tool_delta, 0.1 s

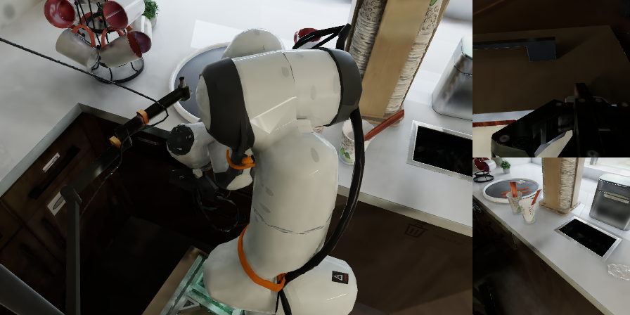R -69 903 694, 19 87 46, -89 -5 46, 0. Camera 855, -1 78 63, 100 1 0

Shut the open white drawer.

R480502517501500498501
